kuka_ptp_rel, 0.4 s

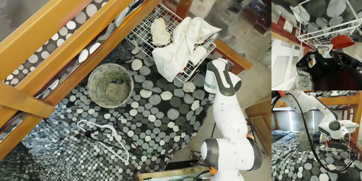R joints -12 32 0 -98 84 150 -108, 782 -109 237, 70 34 -62, -43 90 1, 48. Camera 310 311 1411, 25 -2 -97, -8 -100 0

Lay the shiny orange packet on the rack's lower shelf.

PTP_REL {A1 0.21, A2 2.27, A3 0.15, A4 2.22, A5 0.08, A6 -0.02, A7 0.02}
GRIP(7.8)
